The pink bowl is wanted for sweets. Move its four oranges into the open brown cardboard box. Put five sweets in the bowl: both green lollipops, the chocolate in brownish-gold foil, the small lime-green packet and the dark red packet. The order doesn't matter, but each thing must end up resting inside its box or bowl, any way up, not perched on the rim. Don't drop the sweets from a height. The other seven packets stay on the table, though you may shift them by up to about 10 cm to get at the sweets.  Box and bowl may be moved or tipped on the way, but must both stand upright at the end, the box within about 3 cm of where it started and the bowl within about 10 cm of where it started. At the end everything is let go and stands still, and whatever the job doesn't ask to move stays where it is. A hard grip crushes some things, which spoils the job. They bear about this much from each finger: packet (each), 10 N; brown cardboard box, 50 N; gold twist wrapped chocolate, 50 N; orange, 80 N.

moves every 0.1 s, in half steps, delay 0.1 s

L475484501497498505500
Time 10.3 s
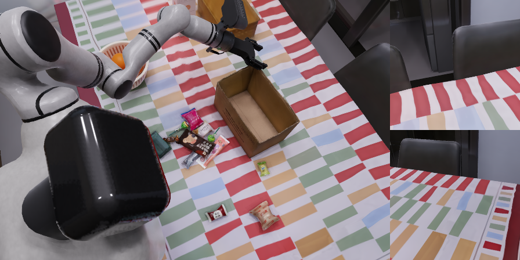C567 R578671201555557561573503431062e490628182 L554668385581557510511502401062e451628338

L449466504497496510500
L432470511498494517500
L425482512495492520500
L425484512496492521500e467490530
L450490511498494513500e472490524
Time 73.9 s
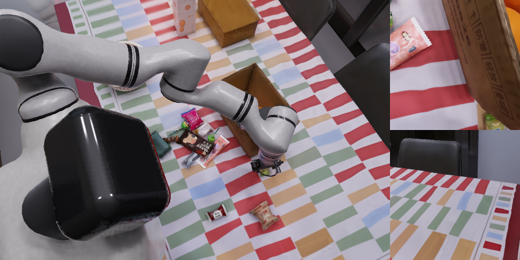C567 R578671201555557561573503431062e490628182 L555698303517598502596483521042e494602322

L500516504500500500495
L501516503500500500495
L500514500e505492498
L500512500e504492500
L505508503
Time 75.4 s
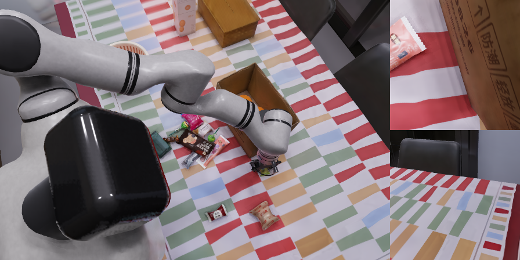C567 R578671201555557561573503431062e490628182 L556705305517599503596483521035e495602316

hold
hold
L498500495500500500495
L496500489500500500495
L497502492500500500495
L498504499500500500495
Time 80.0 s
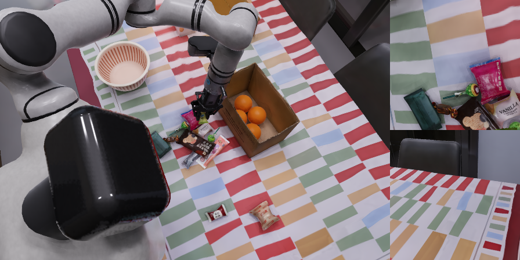C567 R578671201555557561573503431062e490628182 L505676336482598488596520519022e470595362

L439502564496496498500
L462500539
L463498538499498497500
L456496543498500495500
L441500560500496496500
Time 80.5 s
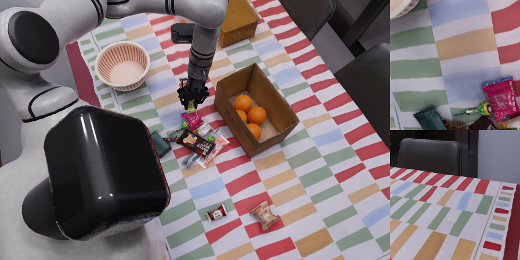C567 R578671201555557561573503431062e490628182 L495675346486598484597517519022e456595369

L462500537
L461500538500496496500
L456496543500500491500
L437498558503496495500
L460500536
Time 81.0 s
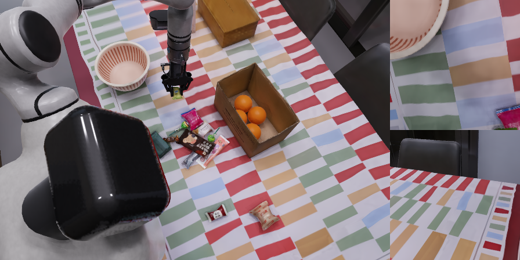C567 R578671201555557561573503431062e490628182 L485675357492598483597511519022e440593372

L462500537504498497500e454498497
L455498545505500494500e440494495
L437500555506496496500
L460500536
L461500534505498498500
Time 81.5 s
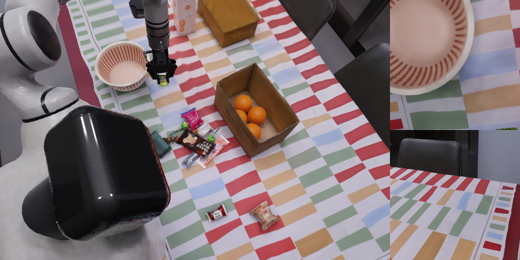C567 R578671201555557561573503431062e490628182 L474674368497599486598506521022e425590371

L454500544506500496500
L437500555508498497500
L460500536
L458508530504498500500
L452514538507500499500
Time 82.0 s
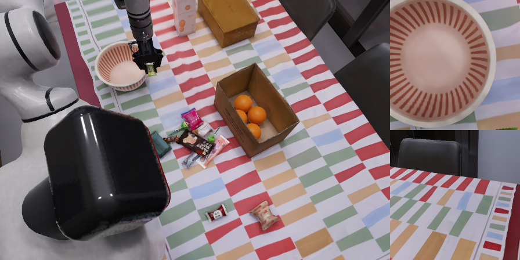C567 R578671201555557561573503431062e490628182 L465674377500600491598502520022e415587369

L436518548509496500500
L460510531506498501500
L460522522505498503500
L455538522506500501500
L441550524505498503500
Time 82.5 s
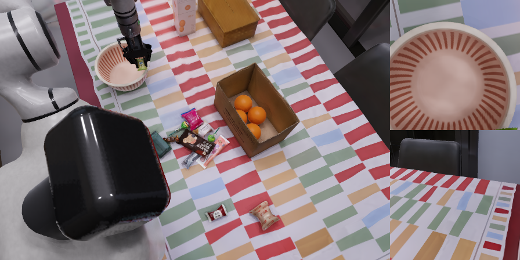C567 R578671201555557561573503431062e490628182 L455679386501600497598499520022e408587366

L465532512
L471538504e489526481
L472552502502500501500
L466560496
L478544496
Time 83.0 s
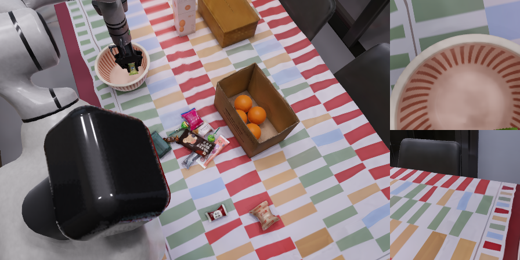C567 R578671201555557561573503431062e490628182 L446690389500600499598500520022e404592361

L481534497
L484530496
L485528495
L487524496
L488518496
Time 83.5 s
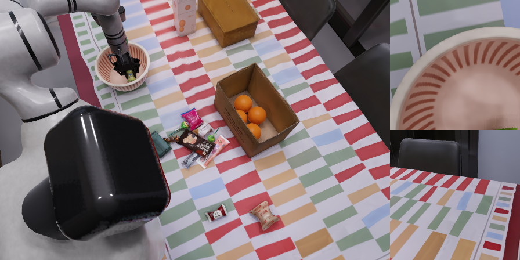C567 R578671201555557561573503431062e490628182 L443698388501600499598500521022e404596359

L490516497
L490516497
L490516497
L490514497
L492510498
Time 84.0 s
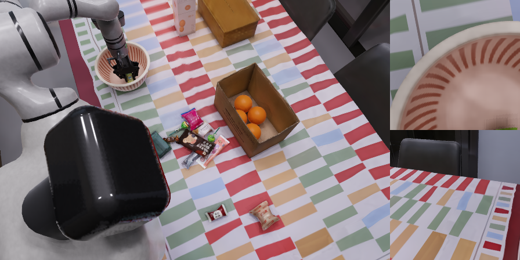C567 R578671201555557561573503431062e490628182 L441702388501600499598500521022e404598358

L494504499
L494502499
L496500500
L496500500
L494500499
L496500500
hold
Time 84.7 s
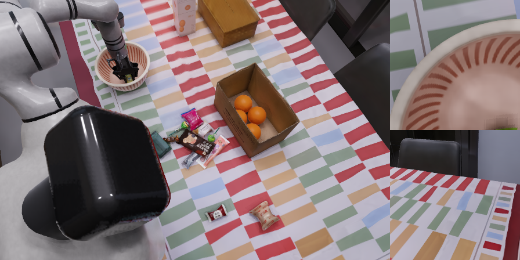C567 R578671201555557561573503431062e490628182 L441703387500600499598500521022e404599357

hold
hold
L500500500502500501516
L500500500502500501516
L501500498500500500511
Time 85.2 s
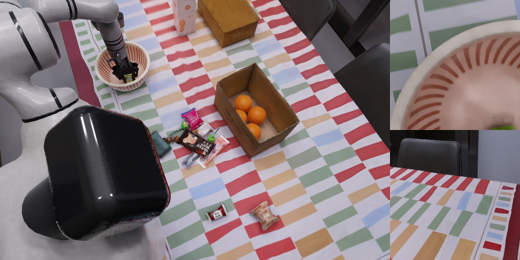C567 R578671201555557561573503431062e490628182 L440703388500600500598500521031e404599357

hold
hold
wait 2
L506472505
L513444511
L525414513500510500500
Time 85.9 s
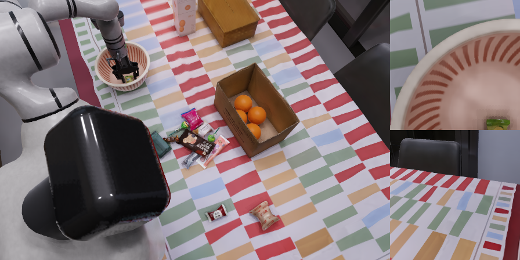C567 R578671201555557561573503431062e490628182 L441699387500600499598500521037e404597358

L532400503497518501500
L547408477493526501500
L555424449490530502500
L552458436488526501500
L543484441490520502500
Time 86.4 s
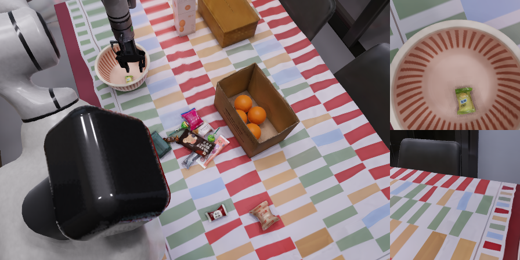C567 R578671201555557561573503431062e490628182 L451679381499600493600502503037e406587364

L537496436488518501500e528524507
L529496456492514498500e519520503
L526504457493512501500
L530506445490516502500
L540506433487520500500
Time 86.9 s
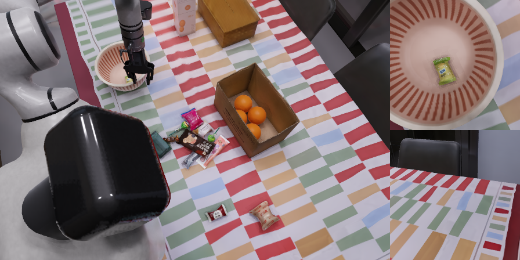C567 R578671201555557561573503431062e490628182 L458678367495599485599503489037e412591367

L527504455491514500500
L530504454491514500500
L530506444490516502500
L538506432488518501500
L527504455493512501500
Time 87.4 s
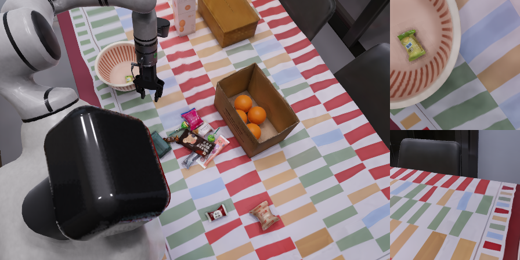C567 R578671201555557561573503431062e490628182 L465680354491597477597503475037e421596368

L527504455493514501500
L530506444491518504500
L538506432489520504500
L530502454493512501500
L527504455498512499500
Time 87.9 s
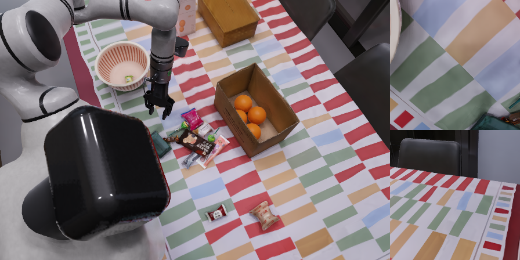C567 R578671201555557561573503431062e490628182 L472681340485595471592503462037e434601368

L530506445500516500500
L539506430498522499500
L527504455498514499500e543526481
L528504453501514494500e535526479
L530506445506516492500
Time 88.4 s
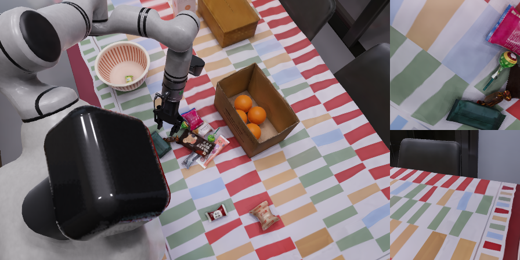C567 R578671201555557561573503431062e490628182 L478683328481595473587503451037e445606365

L538506429504520491500
L528504453502514492500
L528504453503514490500
L531506446505516489500
L538504429504520487500
